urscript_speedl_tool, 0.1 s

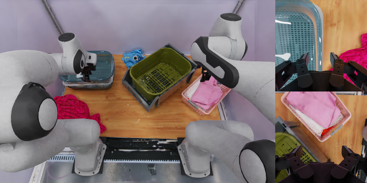R 328 651 487, 2 100 -1, 0 -1 -100, 85. L -312 755 551, -1 100 8, 3 8 -100, 47. Camera 953, -1 86 50, 100 1 0

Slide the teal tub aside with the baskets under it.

speedl(in_tool([0.000, 0.000, 0.000, 0.00, 0.00, 0.00]), a=5) # right
rq_move(0) # right
speedl(in_tool([0.002, 0.000, 0.043, 0.00, 0.00, 0.00]), a=5) # left
rq_move(113) # left
